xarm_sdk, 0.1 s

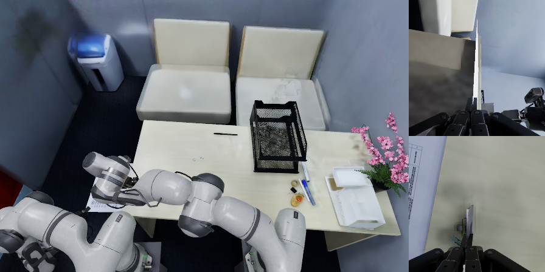R 333 328 61, 5 -30 -95, 13 -94 31, 3. L 258 586 -52, 76 -63 12, 2 21 98, 2. Camera -143 -1 1271, 54 -3 -84, -2 -100 2
right.set_servo_cartesian([332.6, 327.9, 61.3, 162.1, -0.4, 8.0])
right.set_gripper_position(26)
left.set_servo_cartesian([258.3, 585.8, -52.3, 83.1, 9.8, 49.1])
left.set_gripper_position(18)

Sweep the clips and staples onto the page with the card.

right.set_servo_cartesian([331.1, 349.9, 61.5, 166.1, -0.2, 3.0])
right.set_gripper_position(0)
left.set_servo_cartesian([258.0, 583.1, -51.3, 82.9, 9.8, 48.7])
left.set_gripper_position(1)
